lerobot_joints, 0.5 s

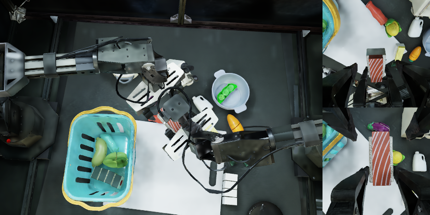R joints 11 7 9 -36 56 73, 4 -2 179, 41 41 -81, 71 -70 0, 36. L joints 11 11 -6 -10 79 -124, 41 35 211, -15 -14 -98, 71 -70 -1, 64. Camera -187 23 980, 29 2 -96, 7 -100 0
{"right_j1.pos": 10.7, "right_j2.pos": 7.5, "right_j3.pos": 9.5, "right_j4.pos": -35.7, "right_j5.pos": 56.3, "right_j6.pos": 73.1, "right_grip.pos": 56, "left_j1.pos": 11.1, "left_j2.pos": 11.0, "left_j3.pos": -6.4, "left_j4.pos": -10.4, "left_j5.pos": 79.3, "left_j6.pos": -123.6, "left_grip.pos": 100}

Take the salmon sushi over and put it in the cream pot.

{"right_j1.pos": 10.7, "right_j2.pos": 7.5, "right_j3.pos": 9.5, "right_j4.pos": -35.7, "right_j5.pos": 56.3, "right_j6.pos": 73.1, "right_grip.pos": 40, "left_j1.pos": 9.1, "left_j2.pos": 12.1, "left_j3.pos": -4.1, "left_j4.pos": -10.3, "left_j5.pos": 75.3, "left_j6.pos": -124.5, "left_grip.pos": 100}
